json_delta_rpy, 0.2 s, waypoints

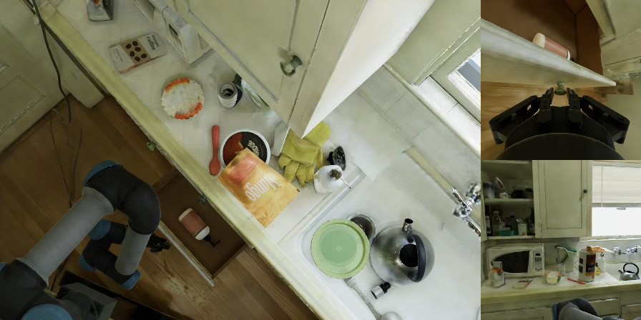R 278 -83 -457, 14 -72 -68, -28 -69 67, 31. Camera 367 -368 1535, 16 7 -98, 41 -91 0

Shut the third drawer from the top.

{"arm": {"position": {"x": 0.8, "y": -2.7, "z": -1.9}, "rotation": {"roll": 0.0, "pitch": -0.1, "yaw": 0.0}, "grip": 0.00}}
